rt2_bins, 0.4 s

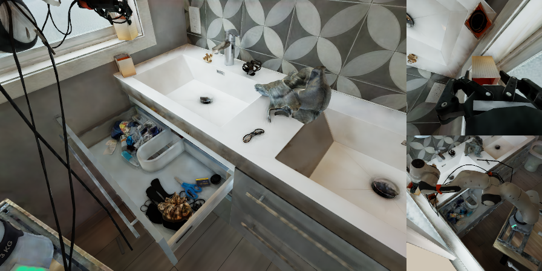R 828 302 196, 41 10 -91, -24 97 0, 83. Camera 101 -487 447, 62 35 -70, 44 -89 -5

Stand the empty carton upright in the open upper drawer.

0 128 128 128 128 128 128 0
